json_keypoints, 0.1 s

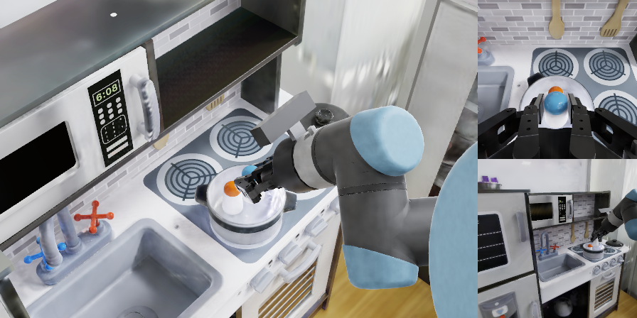R 543 -196 113, 67 -3 -74, -5 -100 0, 29. Camera 197 260 782, 43 -52 -74, -77 -63 0
{"arm": {"points": [462.9, -191.8, 202.3, 544.7, -171.6, 113.5, 542.0, -220.4, 113.4]}}

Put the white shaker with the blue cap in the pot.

{"arm": {"points": [462.8, -191.9, 193.5, 543.9, -186.0, 104.7, 542.8, -206.1, 104.7]}}
